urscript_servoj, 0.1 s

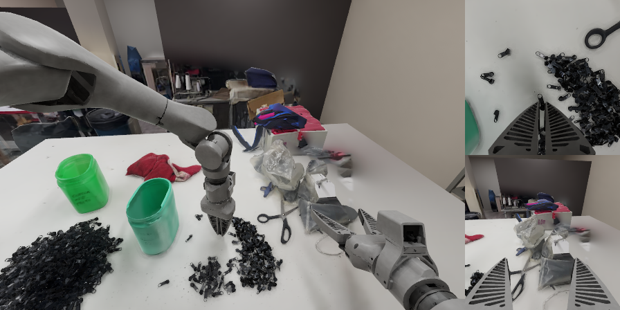R joints -142 5 8 -166 4 -25 8, 229 -255 213, 93 1 -36, 1 -100 -1, 119. L joints -37 24 132 -100 -161 35 44, 287 69 52, 0 0 -100, -38 -93 0, 9. Base. Camera -105 27 628, 83 0 -55, 0 -100 -1
servoj([-2.4788, 0.0840, 0.1450, -2.8960, 0.0761, -0.4355, 0.1351]) # right
rq_move(2) # right
servoj([-0.6409, 0.4127, 2.3029, -1.7426, -2.8044, 0.6128, 0.7614]) # left
rq_move(235) # left
set_base([0.000, 0.000, 0.0000])

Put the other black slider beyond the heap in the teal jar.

servoj([-0.6609, 0.4186, 2.2995, -1.7519, -2.8187, 0.6210, 0.7692]) # left
rq_move(244) # left
set_base([0.000, 0.000, 0.0003])
